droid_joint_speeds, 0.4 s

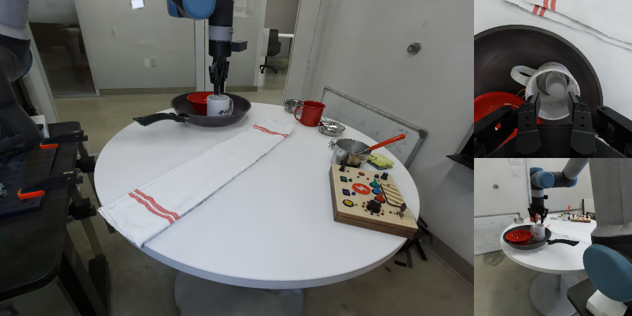R joints -178 -66 103 -127 -90 37, 583 153 134, 0 0 -100, -58 -82 0, 35. Camera 368 -672 361, 29 81 -51, 95 -31 6

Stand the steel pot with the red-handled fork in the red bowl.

[-0.21, 0.16, -0.28, 0.02, -0.06, -0.19, 0.58]
